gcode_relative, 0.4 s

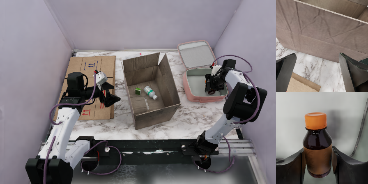R 360 -437 50, 37 -2 -93, 4 -100 3, 45. L 245 157 220, 38 -88 -27, -88 -44 18, 87. Camera -114 44 854, 49 -1 -87, -1 -100 0

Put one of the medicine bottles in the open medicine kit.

T1 G91 G1 X-0.2 Y0.6 Z-20.7 A0.1 B-0.3 C0.1 S0.0
T2 G91 G1 X0.0 Y0.0 Z0.0 A0.0 B0.0 C0.0 S88.5
